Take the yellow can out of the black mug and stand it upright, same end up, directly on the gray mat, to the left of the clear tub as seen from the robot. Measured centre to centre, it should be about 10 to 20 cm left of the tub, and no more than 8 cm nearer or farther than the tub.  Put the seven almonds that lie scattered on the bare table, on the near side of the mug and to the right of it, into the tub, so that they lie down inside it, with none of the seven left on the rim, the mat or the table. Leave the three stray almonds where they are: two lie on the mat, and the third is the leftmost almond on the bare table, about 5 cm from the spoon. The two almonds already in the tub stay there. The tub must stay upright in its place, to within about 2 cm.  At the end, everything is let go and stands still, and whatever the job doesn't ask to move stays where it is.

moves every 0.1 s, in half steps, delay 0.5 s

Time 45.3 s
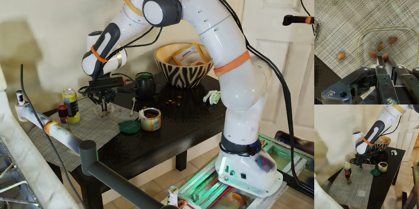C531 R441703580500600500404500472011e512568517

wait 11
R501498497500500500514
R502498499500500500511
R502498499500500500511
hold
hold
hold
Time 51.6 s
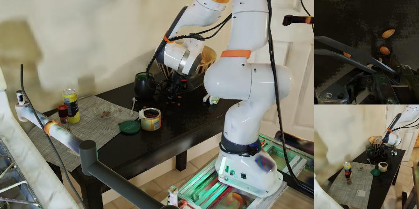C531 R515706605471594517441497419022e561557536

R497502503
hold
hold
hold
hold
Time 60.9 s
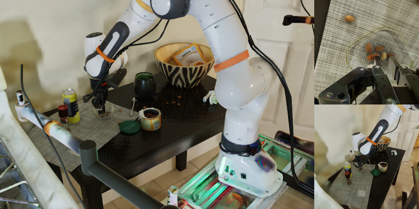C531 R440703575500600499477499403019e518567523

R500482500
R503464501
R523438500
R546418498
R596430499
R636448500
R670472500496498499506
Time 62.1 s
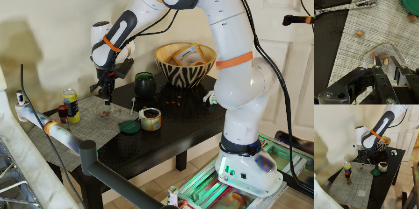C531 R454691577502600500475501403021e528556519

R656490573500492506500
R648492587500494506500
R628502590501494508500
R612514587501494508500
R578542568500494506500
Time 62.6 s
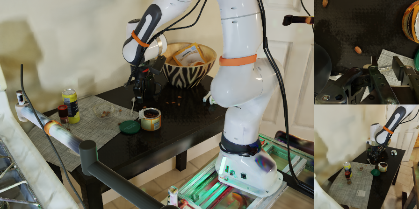C531 R490691583503600499476500403030e541548517

R551568554500496506500
R520582537500496506500
R500586530500496506500
R491574527
R489558527
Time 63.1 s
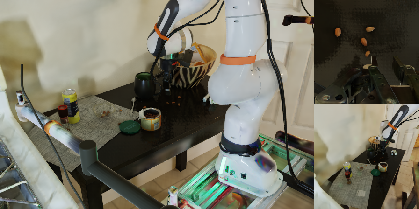C531 R517691597503600499478500402030e549547519

R489544529
R489534529
R489528527
R491524527
R490522525
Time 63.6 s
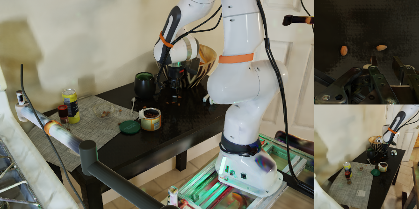C531 R521703598502600499479499402030e548551526

R490520525
R492518524
R492516524
R491514522
R492514524
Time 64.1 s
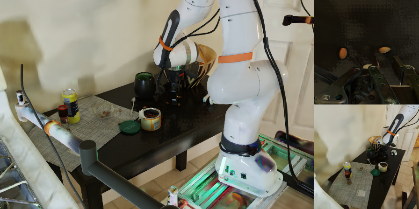C531 R521706599502600499479499402030e547553529

R491514522
R492514520
R495512515
R496506508
R497502503
hold
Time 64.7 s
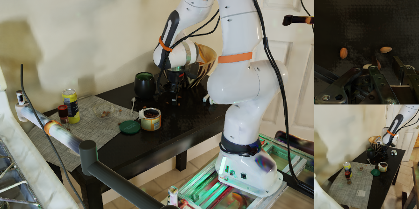C531 R520706600501600499479499402030e547554530

R499498496
R499498496
R501498496
R501498496
R501498496
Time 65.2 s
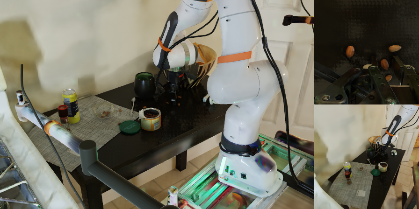C531 R520708602500600500480500402030e546556532

R501498496
R501498496
R503498497
R503498497
R503498497
R503498497
R503498497
R503498497
R503498497
R503498497
R503498497499502498470
R501498497499502498470
R501498497499502498473
R501500496499502498482
R501500497499502498490
R501500497499500498490
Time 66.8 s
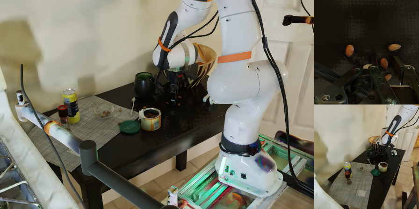C531 R520708602500600500480500402027e546556532

R499500498499500498490
hold
hold
hold
hold
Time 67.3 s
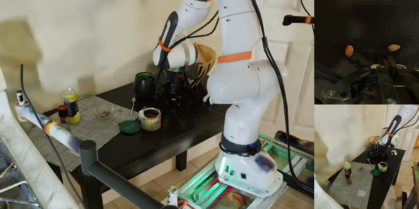C531 R520708602500600500479499402010e546556531

R501480502
R501458502
R493422498
R483390495
R455388476503508501490
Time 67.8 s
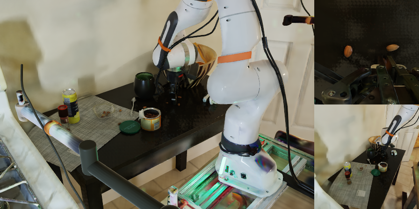C531 R520708602500600499479499402010e546555531

R431400457503516501490
R396428431503542501490
R371452413502564499490
R353468411502586499490
R391480440504568499490
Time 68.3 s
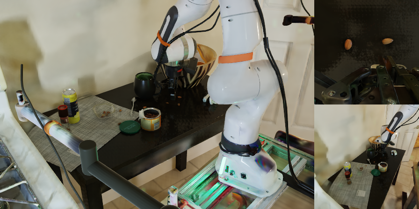C531 R517697601500600498478498402010e547551525

R391482452504574499490
R435486479504556499490
R405482485502564499490
R372476487502570499490
R334474494502558499490
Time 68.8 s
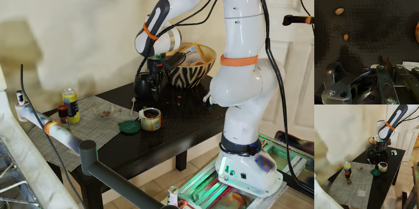C531 R491688584500600498441498419010e543546514

R309480501502542499490
R312492515502524499490
R322502526501512497490
R355530533
R379554535
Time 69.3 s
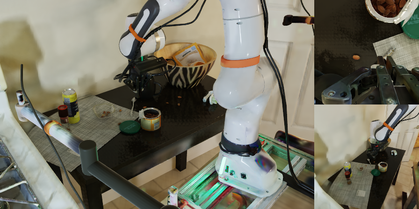C531 R473683577499600499415499447010e538547511

R417590534
R445616531
R467618527
R473608527
R477580525
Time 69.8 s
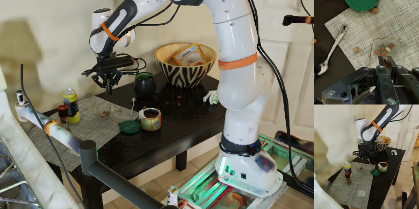C531 R445681575500600500410499456010e526554513

R477556523504500505490
R478532523504500505490
R478518523504500505490
R480510522502500506490
R480510520502500506490
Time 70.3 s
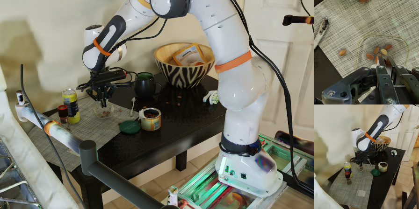C531 R441699576502600498410501456010e517564518

R482510519
R483512519
R486512516
R490510512
R494506506
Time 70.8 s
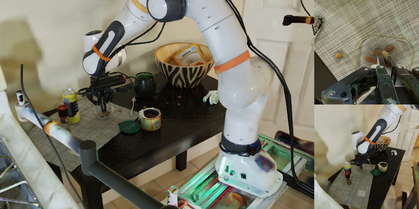C531 R440702577502600498410501456010e515567520

R494502502
hold
R499496496
R501496497
R503496497
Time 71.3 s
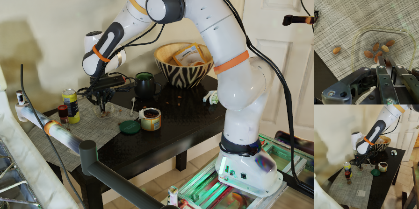C531 R439703579500600499410500457010e514568521

R506498498
R506498498
R506498498
R506498498
R506498498
